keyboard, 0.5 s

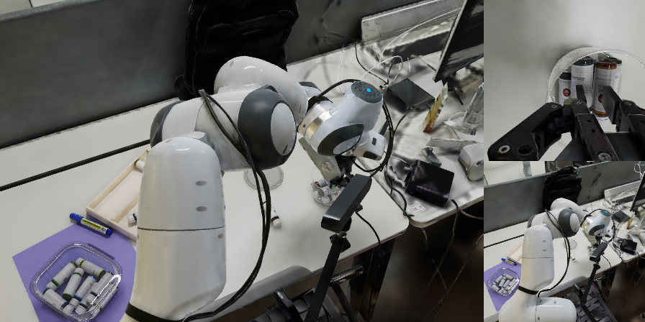R 248 935 761, -6 99 10, -43 -12 90, 21. Camera 1002, 0 75 66, 100 0 0

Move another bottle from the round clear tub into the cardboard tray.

> f1 s1
